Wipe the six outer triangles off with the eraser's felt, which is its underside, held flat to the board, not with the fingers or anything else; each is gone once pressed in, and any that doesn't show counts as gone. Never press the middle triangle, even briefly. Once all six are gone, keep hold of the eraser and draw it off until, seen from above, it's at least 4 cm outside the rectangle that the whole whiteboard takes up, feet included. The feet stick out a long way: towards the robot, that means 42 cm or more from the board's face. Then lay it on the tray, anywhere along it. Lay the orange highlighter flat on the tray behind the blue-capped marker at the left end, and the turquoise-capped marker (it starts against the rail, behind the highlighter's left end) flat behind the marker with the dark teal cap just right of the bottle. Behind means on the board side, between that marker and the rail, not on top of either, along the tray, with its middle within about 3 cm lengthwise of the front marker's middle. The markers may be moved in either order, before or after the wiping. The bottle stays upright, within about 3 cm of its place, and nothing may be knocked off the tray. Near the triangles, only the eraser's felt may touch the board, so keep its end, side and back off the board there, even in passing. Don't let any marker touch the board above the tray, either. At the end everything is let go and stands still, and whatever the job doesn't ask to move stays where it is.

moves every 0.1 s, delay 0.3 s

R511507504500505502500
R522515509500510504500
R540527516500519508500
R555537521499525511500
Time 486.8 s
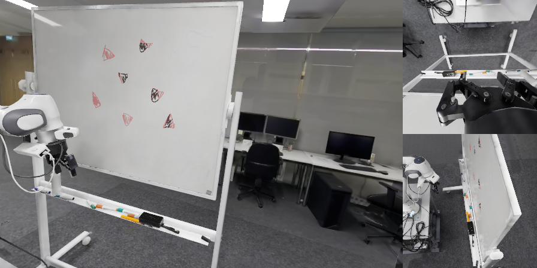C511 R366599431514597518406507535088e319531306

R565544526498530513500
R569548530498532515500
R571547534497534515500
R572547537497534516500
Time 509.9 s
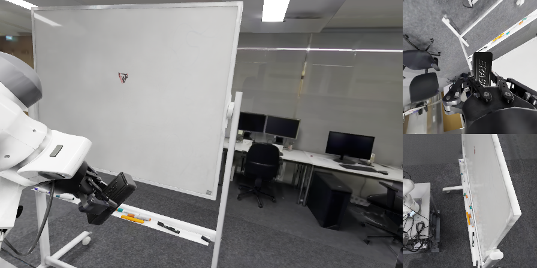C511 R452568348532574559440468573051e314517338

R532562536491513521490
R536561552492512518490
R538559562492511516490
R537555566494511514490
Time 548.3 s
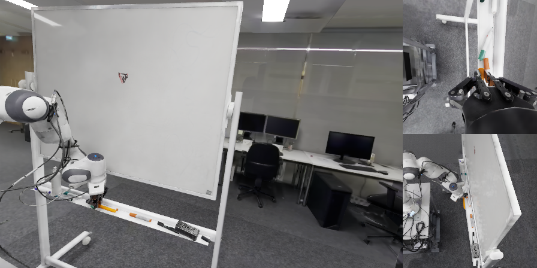C511 R369667483488595527530477593017e348522397

R415487508
R416488509502499499490
R416489511
R417491513502500499490
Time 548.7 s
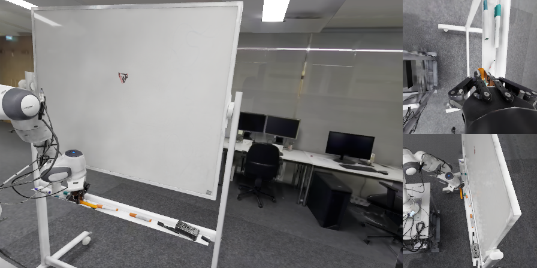C511 R338666486488595529529475593017e338521396

R418493517
R419495524
R419497529
R419500533
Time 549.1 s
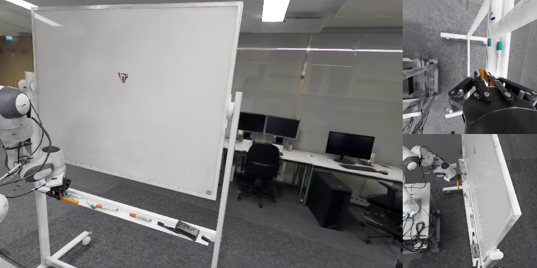C511 R314663488488595530527474593017e330521395

R418502534
R420503536500500498490
R422503538502500497490
R426504539505501496490
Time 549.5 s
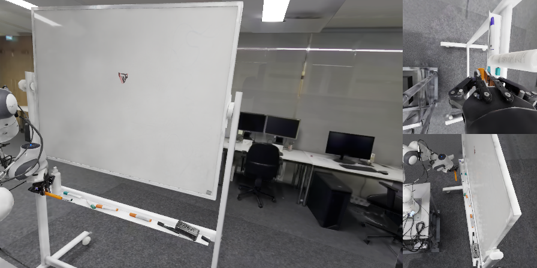C511 R288662492487594533527471592017e318524396

R428504539508501495490
R435505540509501494490
R441505542510501494490
R461505548508501495490
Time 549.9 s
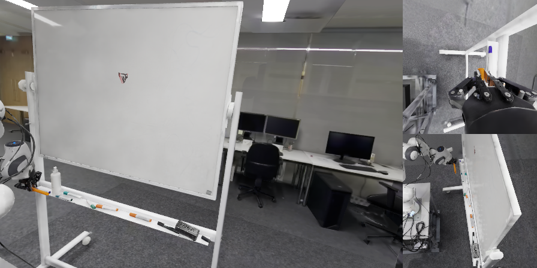C511 R260662500487592536526468591017e302533397

R479505553506501495490
R499505558503502496490
R511504560501502497490
R515506556
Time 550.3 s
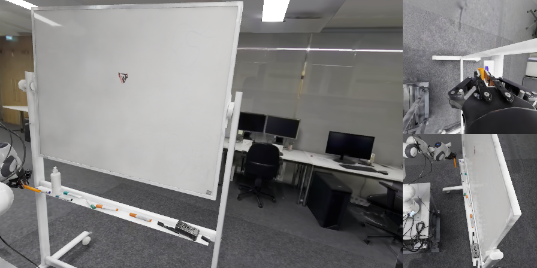C511 R244664507489589544525459588017e290542397

R514509550
R508513539
R502517529498498498490
R498515519498498498490
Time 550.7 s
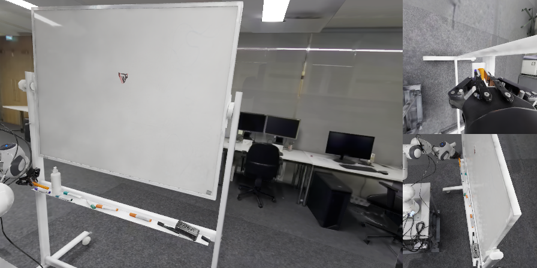C511 R246667523492587548527455586017e288551404

R496513513498498498490
R496508509
R496505507
R497503506
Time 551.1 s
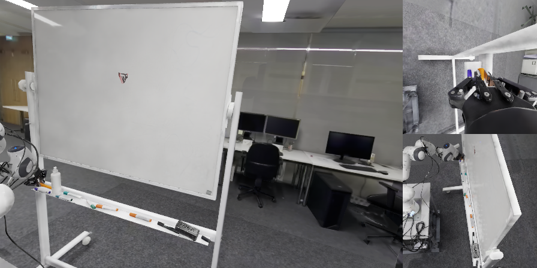C511 R249672530493587548527455586017e289557410

R498502505
R499500505
R499500505
R499500505
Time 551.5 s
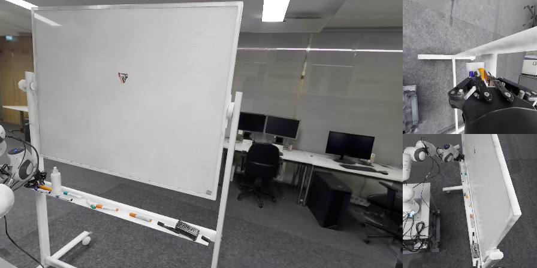C511 R249675530493588547526456586017e288560411

R499500505
R499500505
R499500505
R499500504
R499500503
R500500502
hold
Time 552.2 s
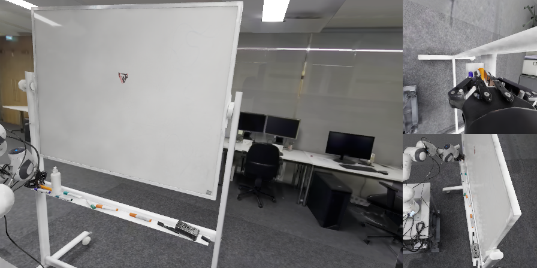C511 R249675530493588547526456586017e289560411

hold
hold
hold
hold
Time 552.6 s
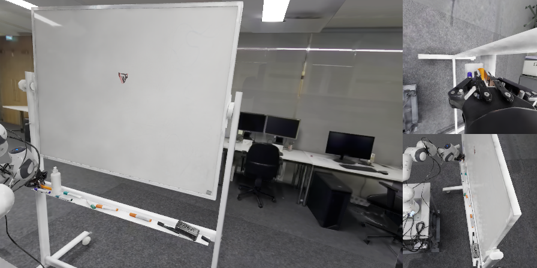C511 R248675531493588547525456587017e289561412

R500500499500500500514
R500500499500500500508
R500500499500500500508
R500501498
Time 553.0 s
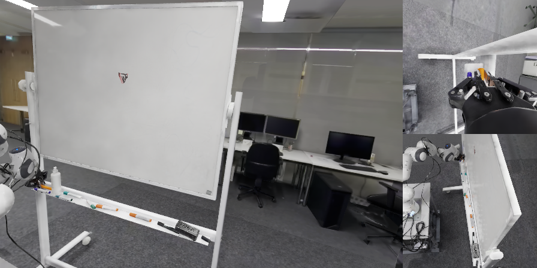C511 R248675531493588546525456587017e289561412

R500500500
hold
hold
hold
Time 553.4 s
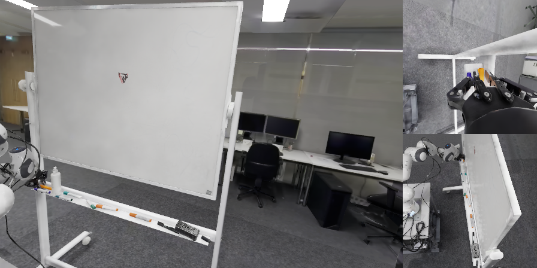C511 R248675532493588546524456587025e289561412

R501488494
R502477488
R504462479
R508450469
R514443457499500500509
R520442447499501500509
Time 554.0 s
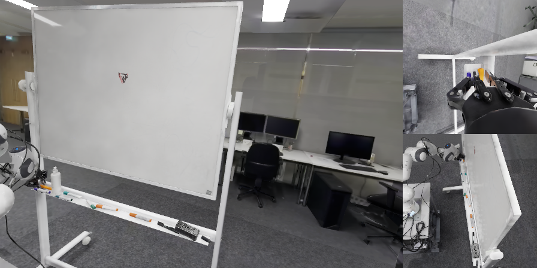C511 R248674532493588547524456587025e289559411

R525444439498501500516
R529447435498502500509
R529451435498502501517
R529454436498502502510
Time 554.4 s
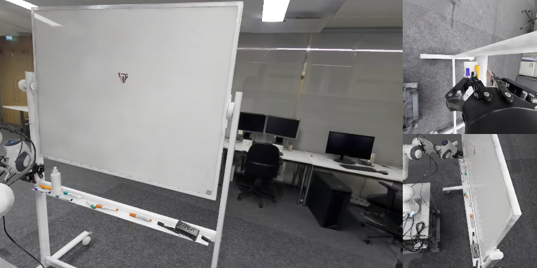C511 R248662527492587548523455586034e290550405

R525464445498502502508
R521473454498503503500
R515484466498503503500
R511491476498503503500
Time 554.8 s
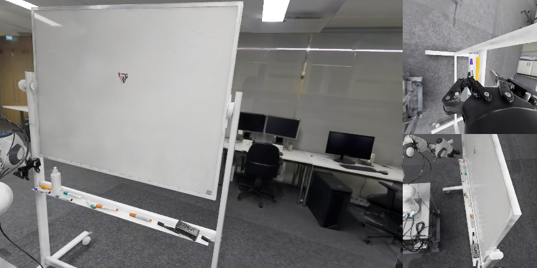C511 R253649514494588548522454586053e294535393

R509495483499502502500
R508496487499502502500
R507496488499502502500
R506495489500502502500
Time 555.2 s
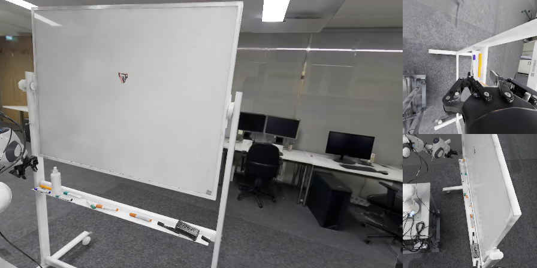C511 R256643506494588547522455587053e299528387

R504495490500502502500
R502495492
R501496496
R500498499
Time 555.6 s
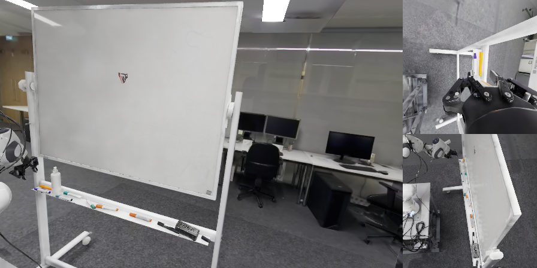C511 R258643504494588546523456587053e300527386

R500499502
R499501503
R499501503
R499501503
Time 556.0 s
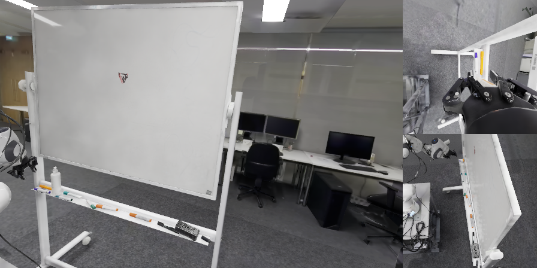C511 R258641502493589546524457587053e301526384

R499502503
R499502503
R499502502
R499502502
R499502502
R499502502
R499501502
R499500502
R499499502
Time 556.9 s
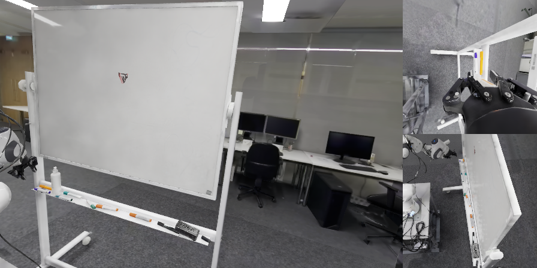C511 R258641502493588547524456587053e301526384

R499499502
R499499502
hold
hold
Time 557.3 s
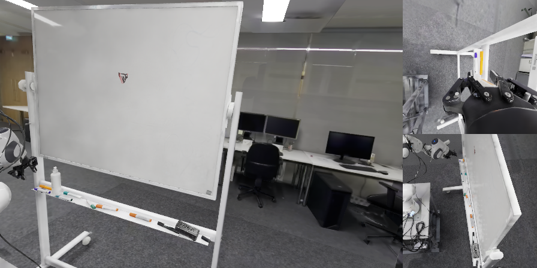C511 R258642502493588547524456587053e301526384

hold
hold
hold
hold
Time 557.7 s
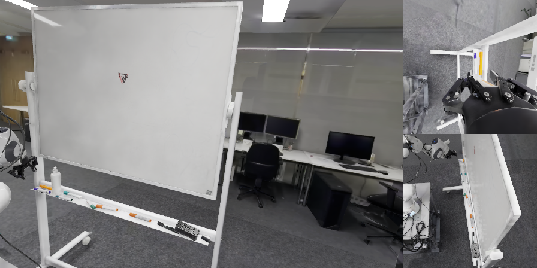C511 R258641503493588547524456586053e301526384

hold
hold
hold
hold
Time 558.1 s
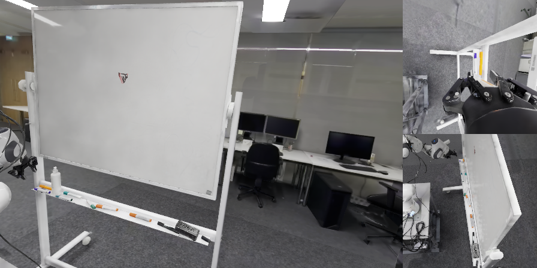C511 R258642503493588547524456586053e301526384

hold
hold
hold
hold
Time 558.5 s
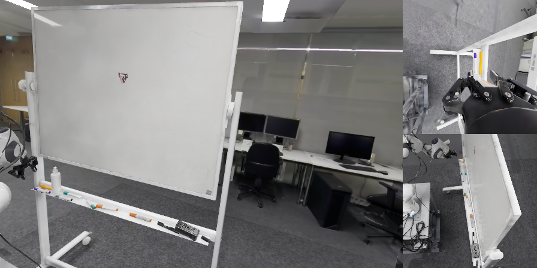C511 R258642503493588547524456586053e301526384

hold
hold
hold
hold
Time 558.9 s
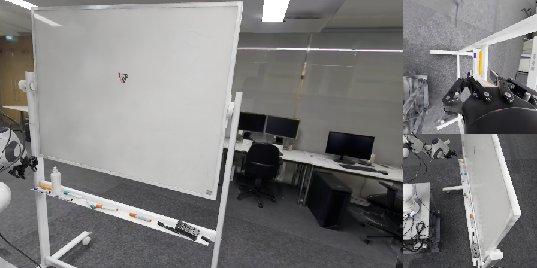C511 R258642503493588547524456586053e301526385

done
